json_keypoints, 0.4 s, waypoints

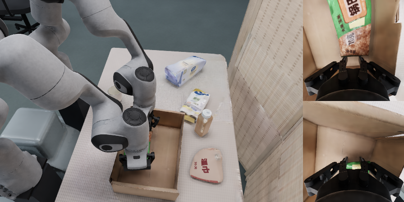R 463 -167 52, -1 -1 -100, -98 -21 2, 40. L 463 28 47, -2 -1 -100, -99 15 2, 40. Camera 562 -532 884, -8 65 -76, 99 12 0
{"right": {"points": [464.6, -165.6, 171.9, 492.4, -160.8, 51.4, 433.4, -173.2, 52.4]}, "left": {"points": [465.6, 28.5, 167.4, 433.4, 32.4, 48.1, 492.7, 23.2, 46.8]}}

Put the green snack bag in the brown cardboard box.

{"right": {"points": [461.7, -167.2, 152.4, 491.2, -161.5, 32.4, 432.6, -173.6, 32.3]}, "left": {"points": [469.0, 23.7, 150.6, 438.9, 29.0, 30.7, 498.5, 19.2, 30.6]}}
